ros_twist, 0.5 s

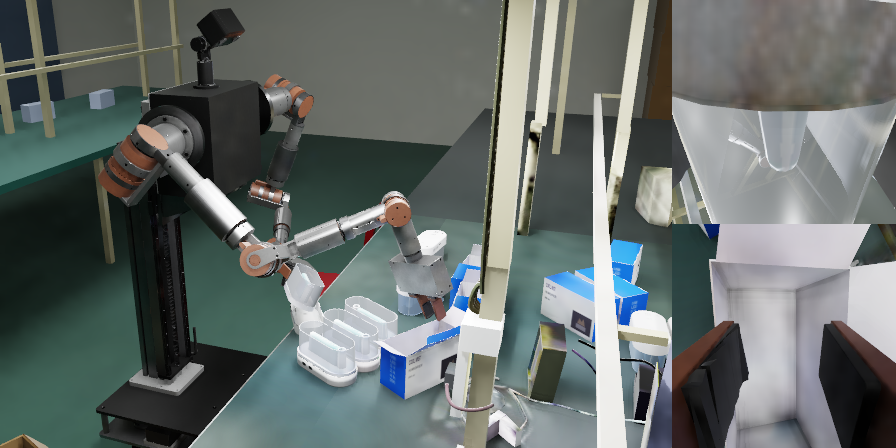R 666 -228 152, 35 7 -93, 80 -54 26, 33. L 246 -51 101, 66 -75 3, 67 57 -47, 70. Camera 950 -1674 906, -32 88 -34, 94 34 0

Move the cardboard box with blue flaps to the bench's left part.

right_twist: {linear: {x: -0.099, y: -0.065, z: -0.004}, angular: {x: 0.70, y: 0.14, z: 0.14}}
right_gripper: {position: 0.031}
left_twist: {linear: {x: 0.006, y: -0.004, z: -0.023}, angular: {x: 0.63, y: -0.70, z: 0.02}}
left_gripper: {position: 0.058}
